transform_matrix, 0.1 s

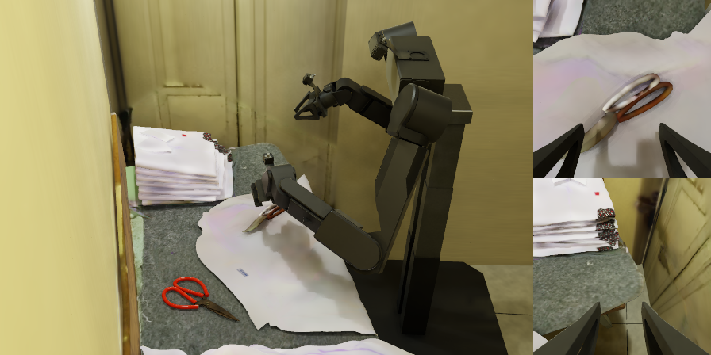R 411 -250 157, 85 -2 -53, -2 -100 0, 40. L 485 119 79, 18 -47 -86, -95 -31 -3, 72. Base. Camera 426 1639 1251, 4 -81 -58, -100 -5 0
right matrix: 0.526 -0.024 0.850 0.411 -0.012 -1.000 -0.021 -0.250 0.851 0.001 -0.526 0.157; gripper: 0.040
left matrix: 0.255 -0.951 0.176 0.485 -0.826 -0.308 -0.471 0.119 0.502 -0.025 -0.864 0.079; gripper: 0.072
base: 0.000 0.000 0.000

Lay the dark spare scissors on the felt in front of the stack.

right matrix: 0.525 -0.024 0.851 0.411 -0.012 -1.000 -0.021 -0.250 0.851 0.001 -0.525 0.157
left matrix: 0.044 -0.998 0.055 0.479 -0.855 -0.066 -0.514 0.101 0.516 -0.024 -0.856 0.079; gripper: 0.077
